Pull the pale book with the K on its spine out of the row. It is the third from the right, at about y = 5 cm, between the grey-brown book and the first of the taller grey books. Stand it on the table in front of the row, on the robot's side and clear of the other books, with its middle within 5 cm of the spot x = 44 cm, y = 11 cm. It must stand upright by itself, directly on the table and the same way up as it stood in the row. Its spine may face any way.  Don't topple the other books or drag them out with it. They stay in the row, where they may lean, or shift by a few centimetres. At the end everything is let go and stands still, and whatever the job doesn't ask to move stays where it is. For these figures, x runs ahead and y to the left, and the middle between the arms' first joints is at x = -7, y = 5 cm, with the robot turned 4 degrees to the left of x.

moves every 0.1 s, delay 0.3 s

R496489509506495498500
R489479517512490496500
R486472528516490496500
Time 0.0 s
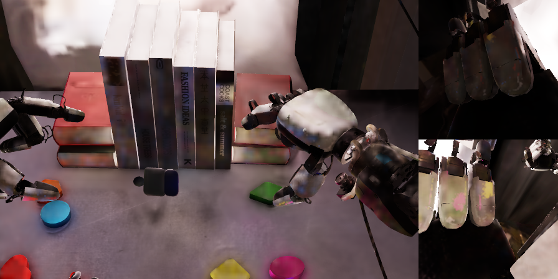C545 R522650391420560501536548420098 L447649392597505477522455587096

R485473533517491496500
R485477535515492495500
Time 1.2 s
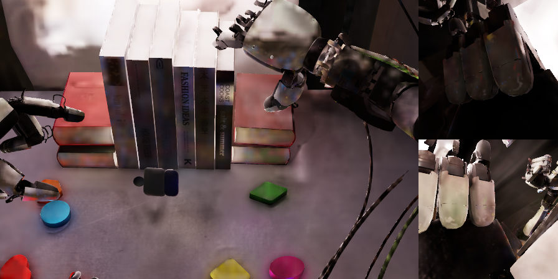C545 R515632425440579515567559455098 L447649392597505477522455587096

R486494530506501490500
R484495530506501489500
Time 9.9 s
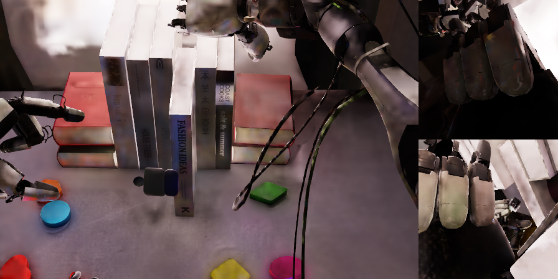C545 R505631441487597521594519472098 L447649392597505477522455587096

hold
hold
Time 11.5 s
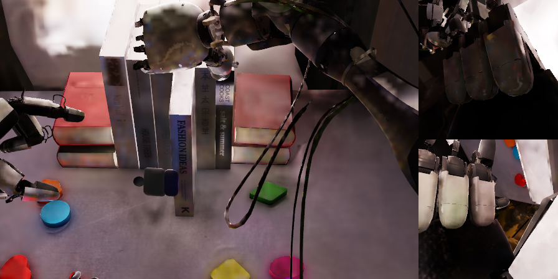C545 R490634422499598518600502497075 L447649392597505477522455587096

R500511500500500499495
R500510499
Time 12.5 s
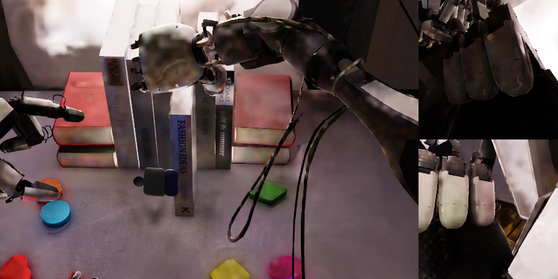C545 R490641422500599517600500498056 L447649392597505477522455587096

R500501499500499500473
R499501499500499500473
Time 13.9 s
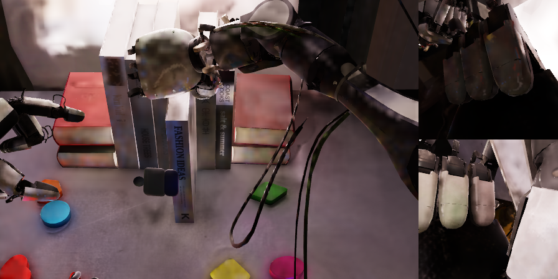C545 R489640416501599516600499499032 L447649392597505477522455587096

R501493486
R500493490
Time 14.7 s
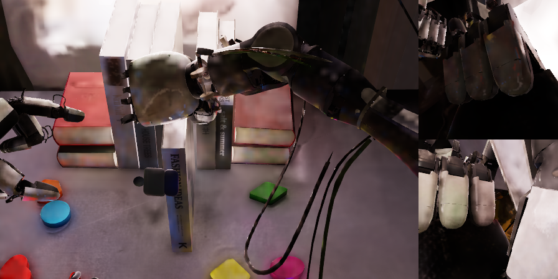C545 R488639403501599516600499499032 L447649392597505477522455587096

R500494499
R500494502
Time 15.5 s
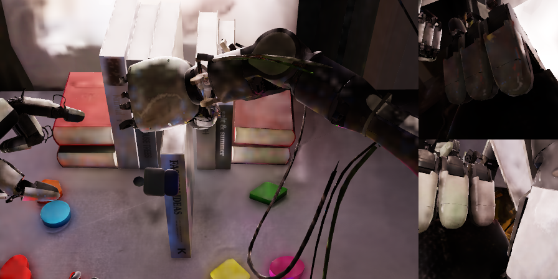C545 R488638401500599517600500499032 L447649392597505477522455587096

hold
hold
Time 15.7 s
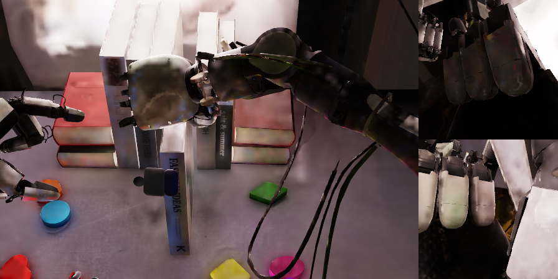C545 R488638401500599517600500499032 L447649392597505477522455587096

hold
R494500500
R488500500
R480500500
R476500499
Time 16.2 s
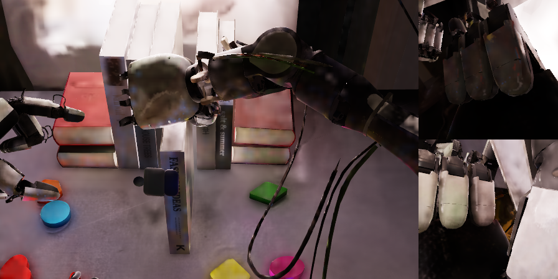C545 R488638401500599517600500498032 L447649392597505477522455587096

R478501499
R482502499
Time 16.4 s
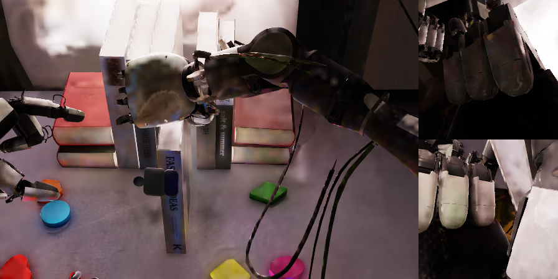C545 R486638401500599517600501497032 L447649392597505477522455587096

R486504500
R489504500
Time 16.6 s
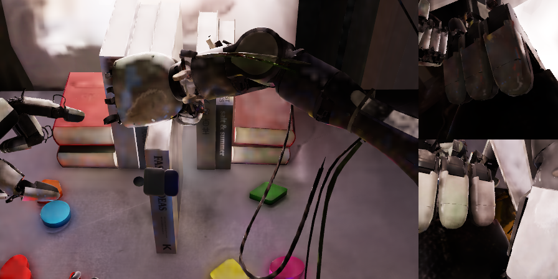C545 R481638401499599516600501498032 L447649392597505477522455587096

R492503500
R495505500
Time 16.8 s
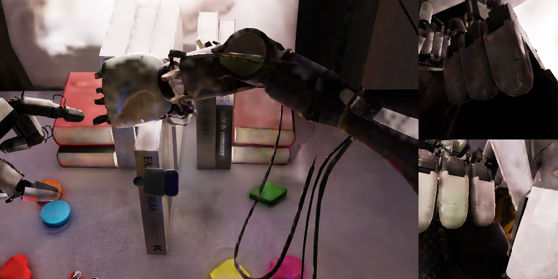C545 R479638401499599516600501498032 L447649392597505477522455587096

R496507500
R498506500
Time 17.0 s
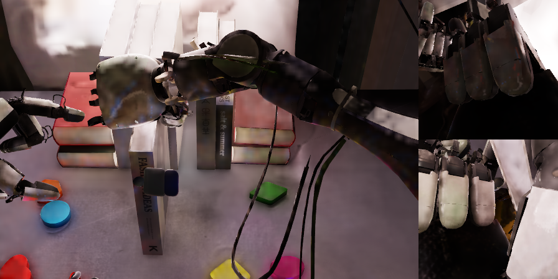C545 R477639401499599516600501498032 L447649392597505477522455587096

R499505500
R499506500
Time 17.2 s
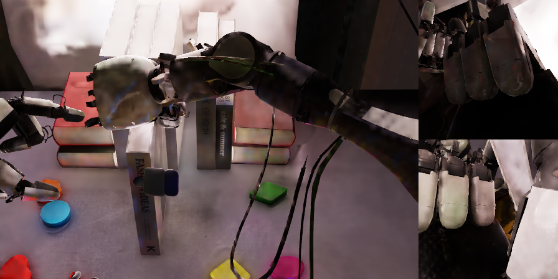C545 R477640401500599517600501498032 L447649392597505477522455587096

R499505500
R500503500
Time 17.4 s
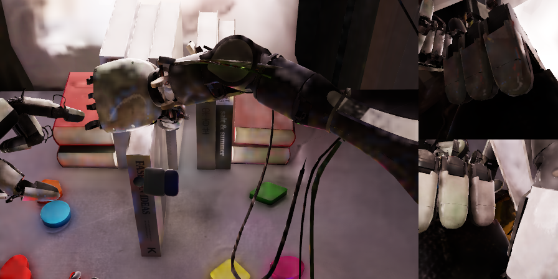C545 R477640401500599517600500498032 L447649392597505477522455587096

R500503499
R500503499
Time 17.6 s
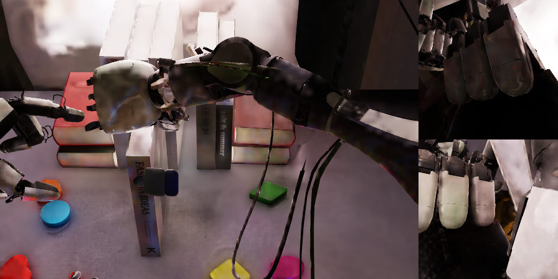C545 R477641402500598517600501498032 L447649392597505477522455587096

R500503499
R500503499
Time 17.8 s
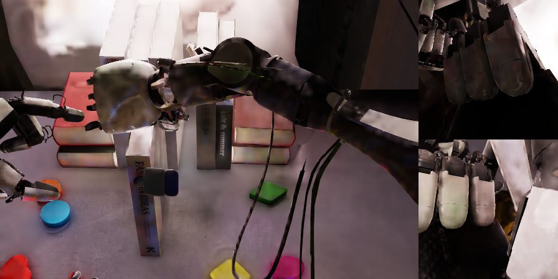C545 R477641402499598517600501498032 L447649392597505477522455587096

R500502499
hold
R499501500500500499536
R499501500500500499536
R499501499499499500528
R501501499499500500518
R502501500499501500511
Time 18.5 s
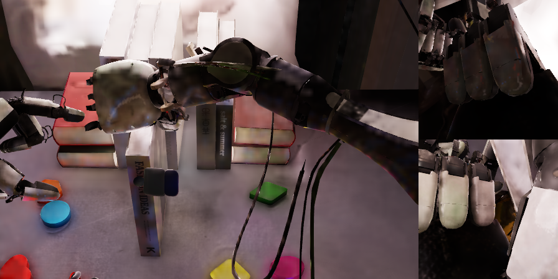C545 R476641402500598518600501498044 L447649392597505477522455587096

R501500500500500500508
R501500500500500500506
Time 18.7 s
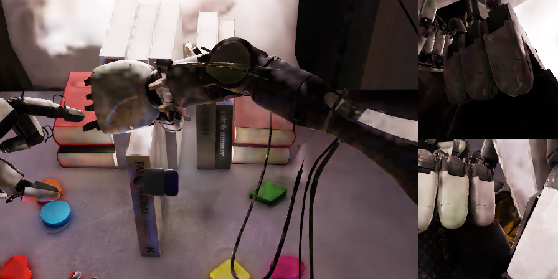C545 R476641402499598517600501499054 L447649392597505477522455587096

R500500500500500500505
R500500500500500500505
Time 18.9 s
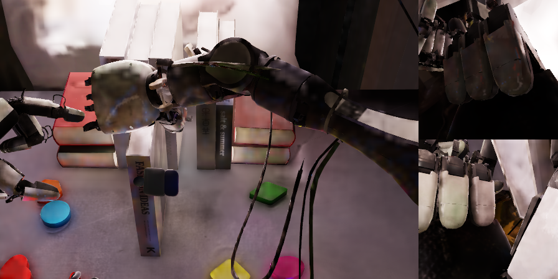C545 R476641402499599517600501498057 L447649392597505477522455587096

R500500500500500500505
R500489500500500500518
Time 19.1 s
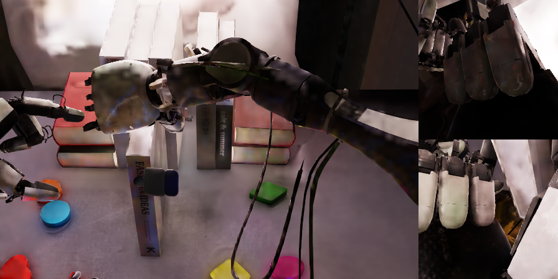C545 R476641402499599517600501498057 L447649392597505477522455587096

R500478500500500500518
R500464500501499500514
R501458499501499500509
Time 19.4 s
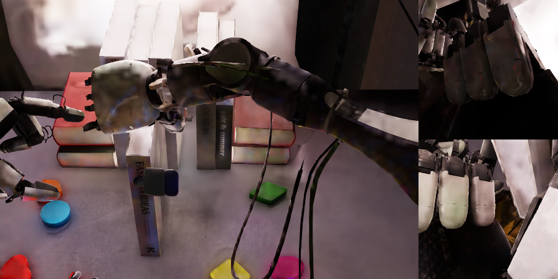C545 R476641401500599516600500498061 L447649392597505477522455587096

R514460497501499500507
R527465495502500500506
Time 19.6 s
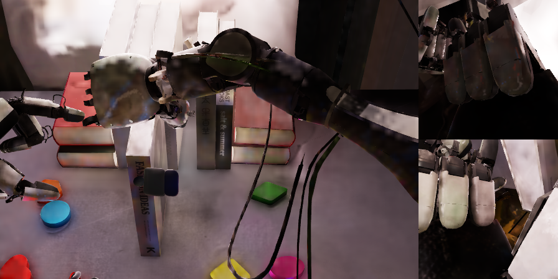C545 R477635401500599516600500498068 L447649392597505477522455587096

R537477494501501500505
R539486494500501501505
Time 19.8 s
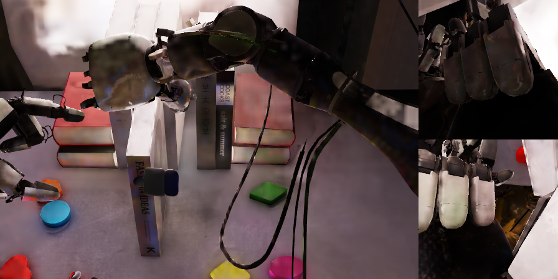C545 R477627400500599516600500500070 L447649392597505477522455587096

R535493495500501501505
R527496496500501500505
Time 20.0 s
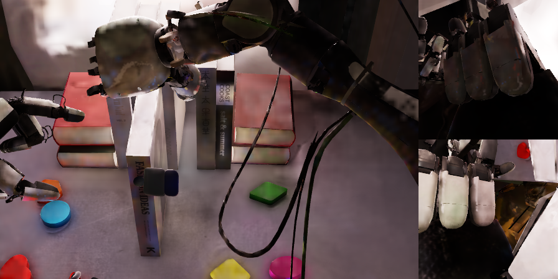C545 R483621399500598517600500499071 L447649392597505477522455587096

R521496496
R518496497
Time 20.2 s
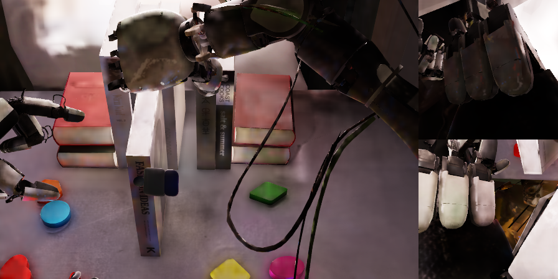C545 R490620398500599517600500499071 L447649392597505477522455587096

R515496497
R513497498
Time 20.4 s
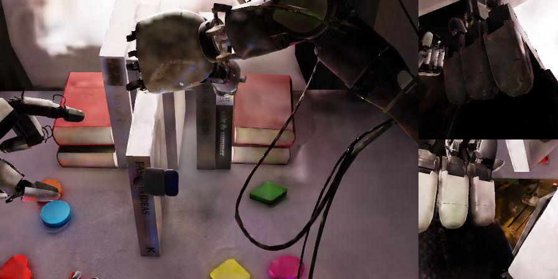C545 R494619397500599517600500498071 L447649392597505477522455587096

R510498498
R509498499
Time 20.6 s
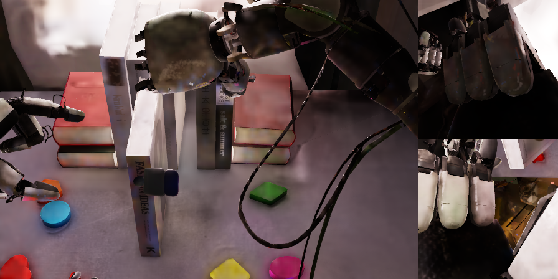C545 R497619396500599517600500498071 L447649392597505477522455587096

R508498499
R508498498
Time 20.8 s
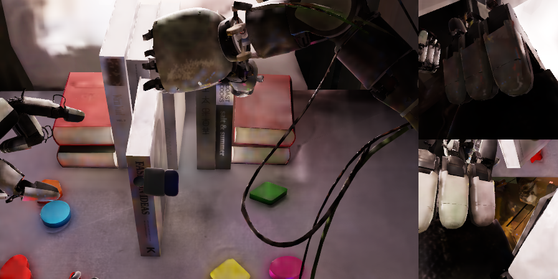C545 R499618396500599517600500498071 L447649392597505477522455587096

R507498498
R504499499
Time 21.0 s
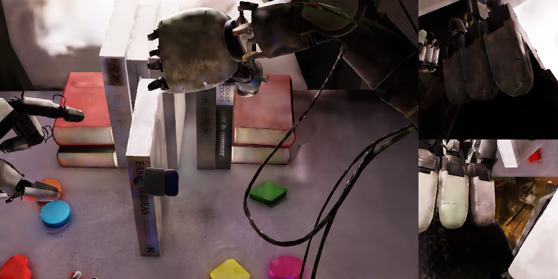C545 R500618396500599517600500498071 L447649392597505477522455587096

R502499500
hold
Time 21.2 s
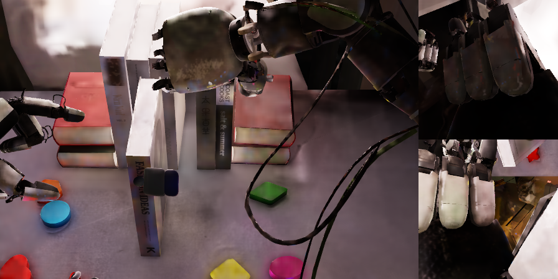C545 R502618395500599517600500498071 L447649392597505477522455587096

hold
hold
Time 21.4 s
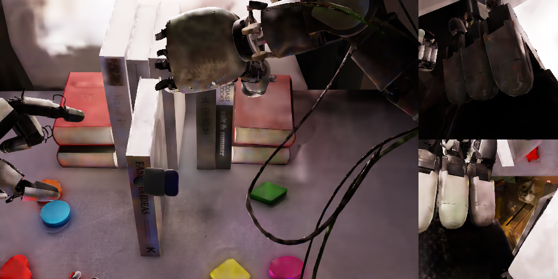C545 R502618395500599517600500498071 L447649392597505477522455587096

hold
hold
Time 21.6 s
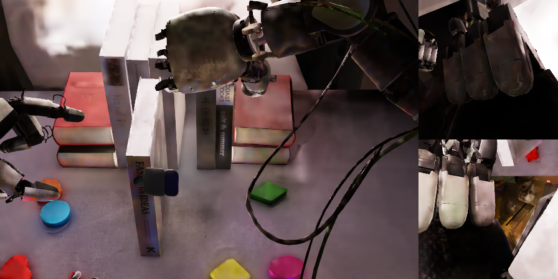C545 R502618395500599517600500498071 L447649392597505477522455587096

hold
hold
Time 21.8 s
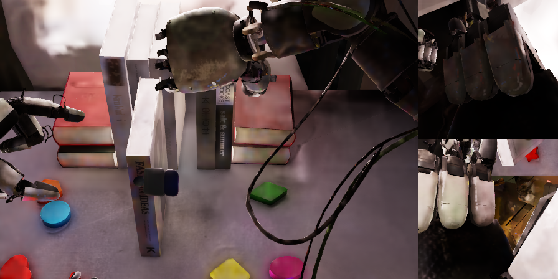C545 R502618395500599517600500498071 L447649392597505477522455587096

hold
hold
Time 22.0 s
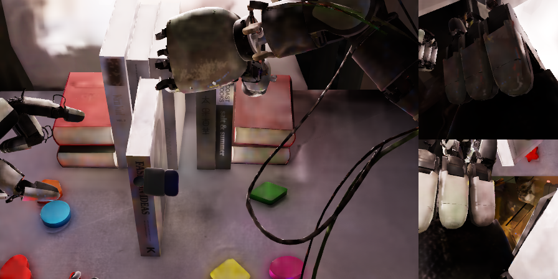C545 R502618395500599517600500498071 L447649392597505477522455587096

hold
hold
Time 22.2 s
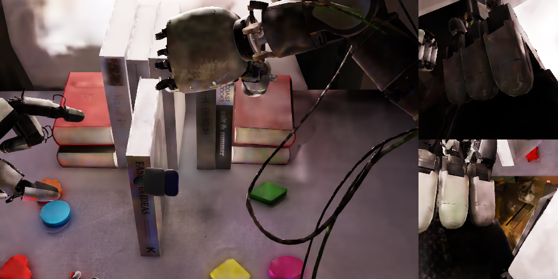C545 R502618395500599517600500498071 L447649392597505477522455587096

hold
hold
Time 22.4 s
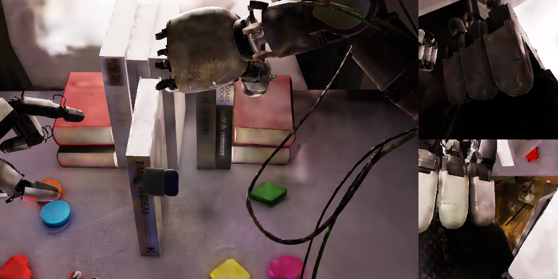C545 R502618395500599517600500498071 L447649392597505477522455587096

done
